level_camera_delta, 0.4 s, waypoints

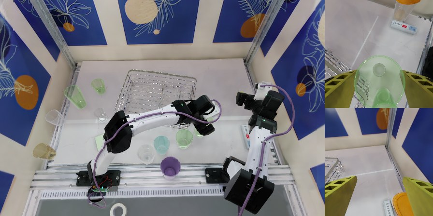R 403 718 503, 15 44 88, 99 0 -17, 93. L 192 814 419, 53 81 24, 42 0 -91, 82. Camera 950, -1 85 52, 100 1 0

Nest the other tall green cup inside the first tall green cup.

R491500492497497498460 L488343514511492484459
